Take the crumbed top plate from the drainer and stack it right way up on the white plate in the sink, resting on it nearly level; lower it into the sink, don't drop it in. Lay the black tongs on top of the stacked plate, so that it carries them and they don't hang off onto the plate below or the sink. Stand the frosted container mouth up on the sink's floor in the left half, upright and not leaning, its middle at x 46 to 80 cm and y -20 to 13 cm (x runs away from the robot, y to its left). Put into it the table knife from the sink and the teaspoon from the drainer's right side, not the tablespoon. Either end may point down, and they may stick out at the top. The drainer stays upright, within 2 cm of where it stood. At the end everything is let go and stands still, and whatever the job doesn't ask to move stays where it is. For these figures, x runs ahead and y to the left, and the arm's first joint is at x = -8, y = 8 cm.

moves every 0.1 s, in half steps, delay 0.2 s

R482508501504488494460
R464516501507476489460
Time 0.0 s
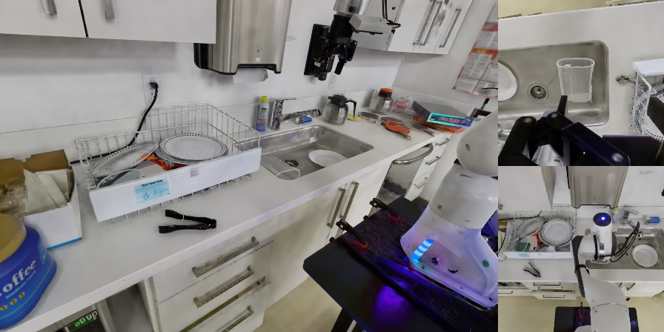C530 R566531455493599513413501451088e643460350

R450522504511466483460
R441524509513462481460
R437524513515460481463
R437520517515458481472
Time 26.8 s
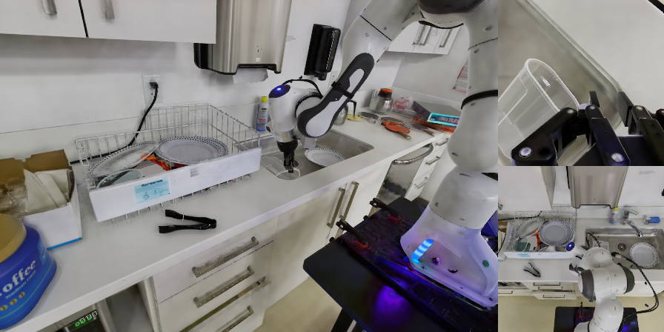C530 R554621459531592524482530406027e606476404

R464472431501494508500
R480474445500494504500
R477474444500494504500
R473474442500494506500
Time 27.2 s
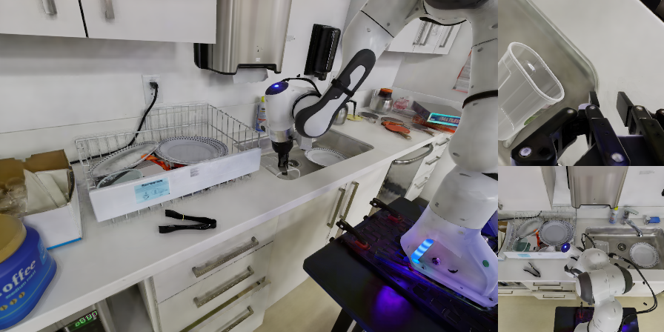C530 R546620450526594523483527405027e605474401

R463472433501492508500
R458472427499492508500
R458470425499492508500
R458470425499492508500
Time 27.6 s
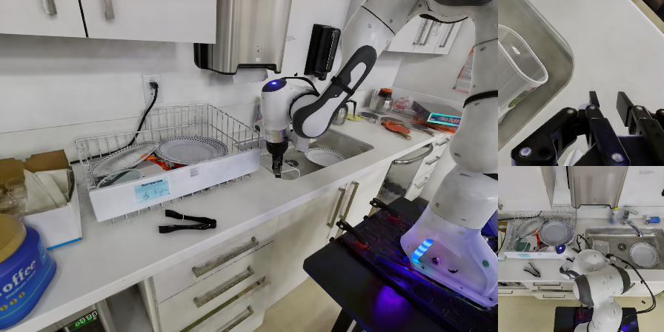C530 R538618442520596521485524404027e605473399

R478476450502494504500
R480478449502494504500
R474478446500494506500
R465478437499494508500
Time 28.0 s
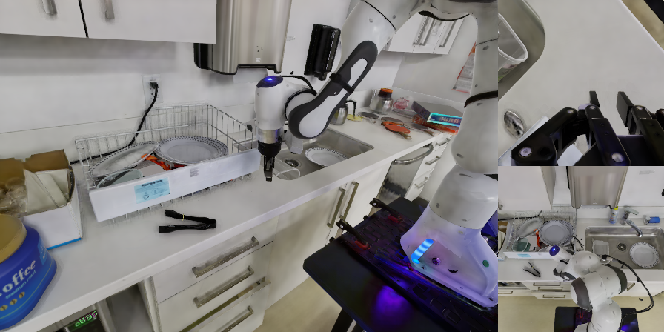C530 R529615432514597519488521403027e603472396

R476480448500494506500
R472480446500494506500
R465480445501494508500
R457480437501492510500
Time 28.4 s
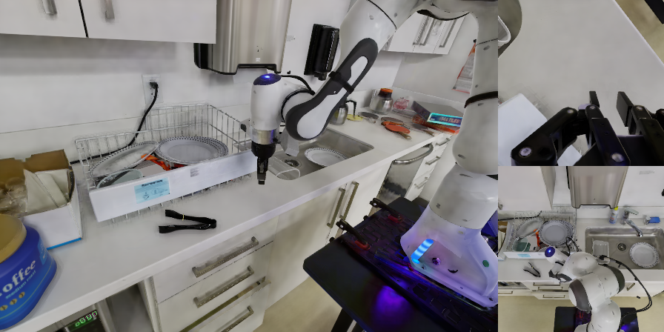C530 R521614423508598517490517402027e602472394

R468482448500494506500
R464484449501494508500
R456486447499494508500
R445486442499494512500
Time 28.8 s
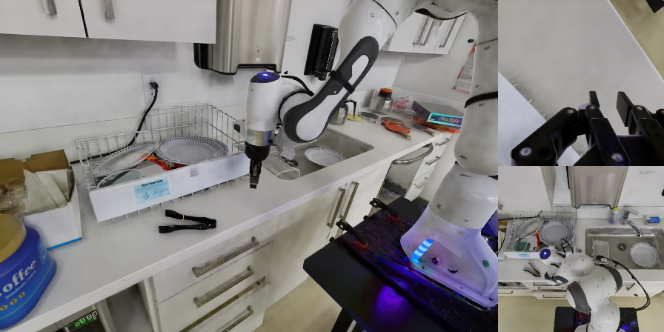C530 R514612414502599514494514401027e601472392

R460492457501496508500
R454498454499496508500
R448502450497494510500
R439504445495492510500
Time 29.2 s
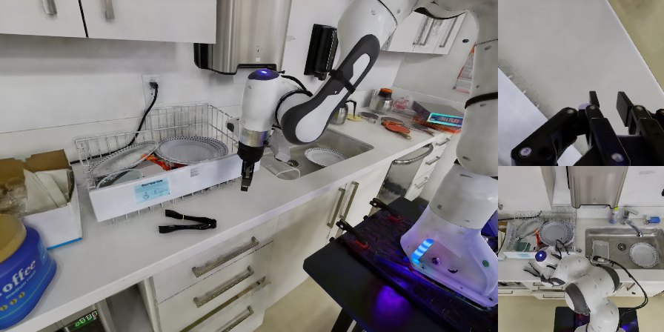C530 R506610406495599513497513401027e599472391

R433508441493492513500
R429512439493490515500
R433514445493490515500
R431516445493490515500
